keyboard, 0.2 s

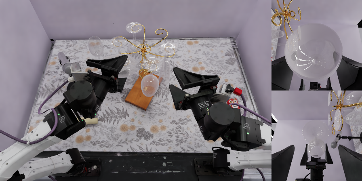R 112 518 350, -24 0 97, -1 100 0, 89. L -54 518 408, 35 0 94, 0 -100 0, 75. Camera 934, -2 86 52, 100 3 0

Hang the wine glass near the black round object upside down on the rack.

R> a11 r2 w16 q1 L> x15
